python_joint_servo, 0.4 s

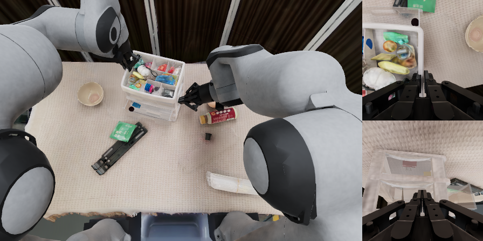R joints 11 18 -6 -132 79 127 -5, 513 -63 106, 11 78 -62, -99 15 1, 1. L joints -10 15 0 -108 0 123 144, 607 142 224, 0 -1 -100, 33 95 0, 5. Camera 133 -35 842, 36 -2 -93, -5 -100 1
right.servo_j([0.187, 0.309, -0.098, -2.304, 1.384, 2.224, -0.093])
right.gripper.move(0.001)
left.servo_j([-0.173, 0.255, -0.002, -1.886, -0.002, 2.147, 2.512])
left.gripper.move(0.005)

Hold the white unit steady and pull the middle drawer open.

right.servo_j([0.133, 0.272, -0.132, -2.359, 1.304, 2.156, -0.155])
right.gripper.move(0.000)
left.servo_j([-0.175, 0.264, -0.004, -1.892, -0.002, 2.149, 2.509])
left.gripper.move(0.000)
